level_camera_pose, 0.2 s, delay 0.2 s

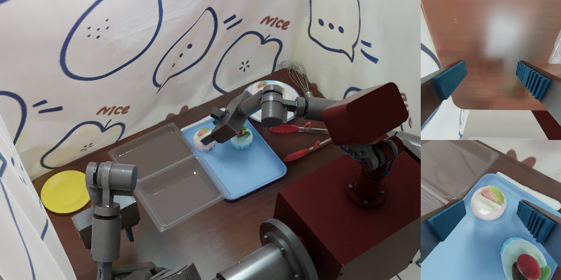R 4 1206 1038, -53 81 25, 42 0 91, 74. L -240 1185 644, 1 100 0, 84 -1 54, 74. Camera 1274, 0 77 64, 100 0 0
R501801509447581525542500591074 L440796411501600500584499554074

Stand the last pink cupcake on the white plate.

R498808510447581524542500591074
